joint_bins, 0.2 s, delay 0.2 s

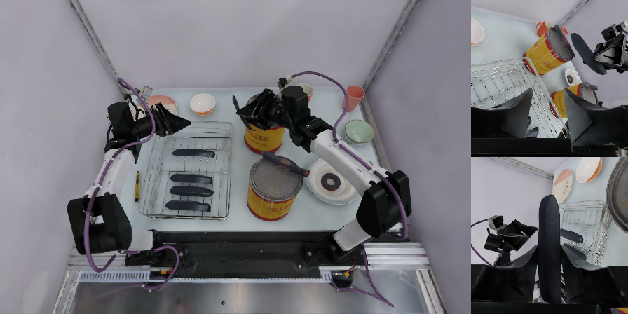R joints 29 89 76 -6 -16 60, 376 -2 305, 65 69 -32, 11 -49 -86, 37. L joints 7 80 56 4 55 -29, 372 204 274, 64 -75 -17, -47 -56 69, 53. Camera -176 11 953, 52 2 -86, 0 -100 -2

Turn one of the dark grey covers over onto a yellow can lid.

122 126 132 115 131 109 71 126 145 152 80 130 185 159
